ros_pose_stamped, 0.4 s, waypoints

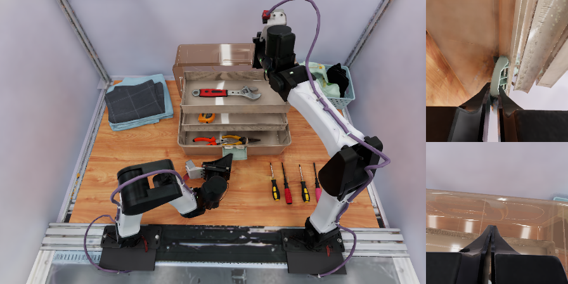R 528 -114 344, 96 14 -23, 14 -99 -1, 0. L 269 -26 92, 98 -14 -15, 15 -2 99, 9. Camera -114 12 854, 50 2 -86, 2 -100 -2
right_pose: {position: {x: 0.5280, y: -0.1140, z: 0.3438}, orientation: {x: -0.783, y: -0.051, z: -0.618, w: 0.050}}
right_gripper: {position: 0.0000}
left_pose: {position: {x: 0.2690, y: -0.0261, z: 0.0923}, orientation: {x: 0.572, y: 0.498, z: 0.426, w: 0.494}}
left_gripper: {position: 0.0086}

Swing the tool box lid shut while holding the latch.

right_pose: {position: {x: 0.4504, y: -0.1202, z: 0.3322}, orientation: {x: -0.749, y: -0.043, z: -0.660, w: 0.044}}
left_pose: {position: {x: 0.2682, y: -0.0264, z: 0.0872}, orientation: {x: 0.576, y: 0.495, z: 0.429, w: 0.489}}
left_gripper: {position: 0.0000}
